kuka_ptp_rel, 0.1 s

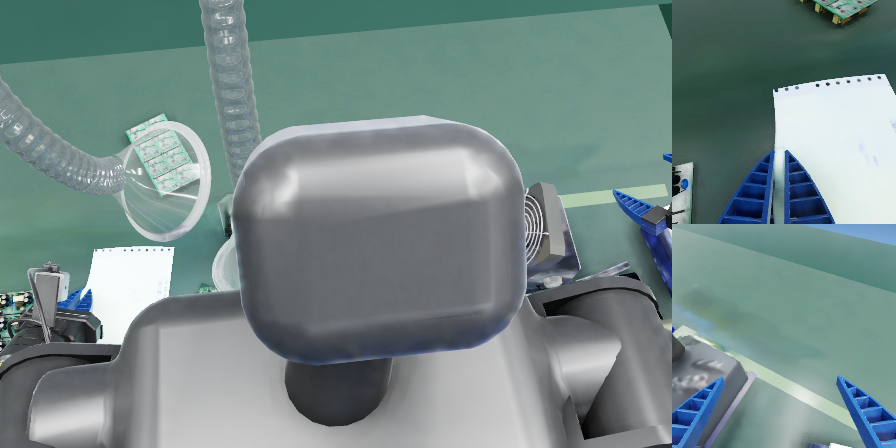R joints 10 -57 -17 -64 58 -60 -1, 347 -510 176, 73 40 -56, 48 -88 0, 102. L joints 16 16 21 -86 -106 -40 -16, 317 379 13, 75 -17 -64, -22 -98 0, 9. Camera -100 12 1124, 41 -5 -91, -11 -99 0

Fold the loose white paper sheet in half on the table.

L: PTP_REL {A1 0.00, A2 0.02, A3 0.01, A4 0.05, A5 0.05, A6 -0.01, A7 0.00}
L: GRIP(0.0)
